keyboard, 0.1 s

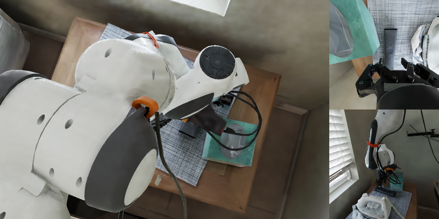R 104 1068 221, 1 100 0, -90 1 43, 71. Camera 1142, 0 98 17, 100 0 0

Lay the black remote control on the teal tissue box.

> f3
